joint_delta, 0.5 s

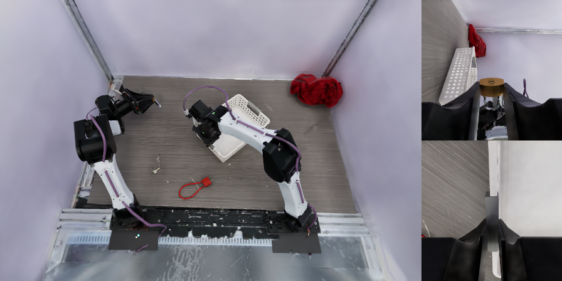R joints 47 123 104 -52 3 6, 313 33 74, 25 21 -95, 66 -75 0, 13. L joints 18 123 64 58 64 -90, 485 287 157, 69 -72 -1, 2 1 100, 30. Camera -138 22 933, 48 0 -88, 1 -100 1

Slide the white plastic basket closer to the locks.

R508482479509499511487 L500500500500500500470
